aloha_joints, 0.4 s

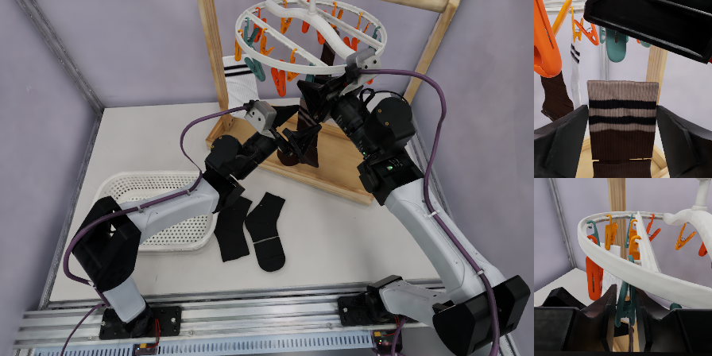R joints 20 68 67 16 -13 4, 366 -126 446, 80 54 26, 56 -83 -1, 18. L joints -48 103 72 53 8 -6, 352 -126 356, 51 -78 37, -84 -54 5, 70. Camera -126 -29 888, 52 -1 -85, -5 -100 -2
[-0.837, 1.801, 1.250, 0.919, 0.133, -0.111, 0.82, 0.347, 1.192, 1.165, 0.279, -0.230, 0.078, 0.21]

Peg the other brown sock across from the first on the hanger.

[-0.813, 1.756, 1.299, 0.803, 0.164, -0.116, 0.76, 0.347, 1.192, 1.165, 0.279, -0.230, 0.078, 0.00]
